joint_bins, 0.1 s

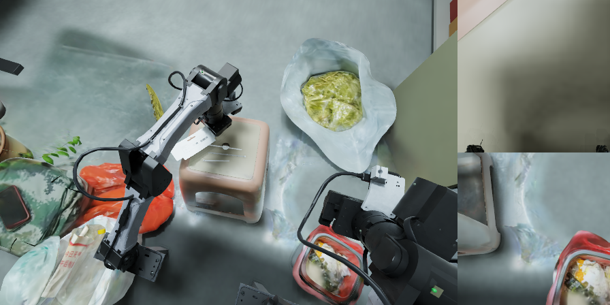R joints -14 77 100 -84 -6 -13, 277 -273 711, 48 0 -88, 1 -100 0, 94. L joints -17 140 143 -91 -2 12, 456 104 519, 5 4 -100, -49 -87 -6, 50. Camera 127 -57 1199, 36 12 -93, 32 -95 0

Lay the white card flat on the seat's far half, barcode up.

128 128 128 128 128 128 255 128 128 129 128 129 101 120
